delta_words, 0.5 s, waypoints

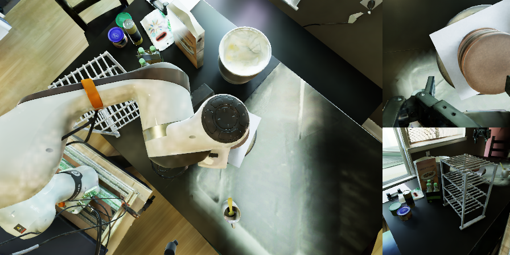R 34 596 45, -2 100 2, 76 0 65, 89. Camera 968, -4 99 11, 100 4 0

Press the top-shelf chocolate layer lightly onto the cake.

R right 2 away 1 tipaway 0 open 1
